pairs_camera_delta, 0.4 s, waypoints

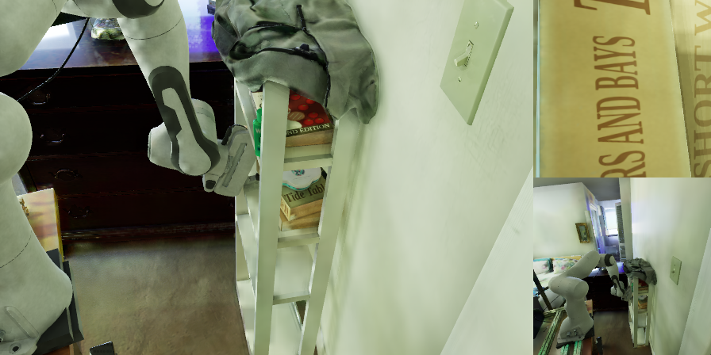R -6 -27 1163, 91 16 39, -38 73 57, 61. Camera 622, 0 -75 -66

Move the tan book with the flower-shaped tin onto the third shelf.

position x=+0 y=-1 z=-1 grip=-56
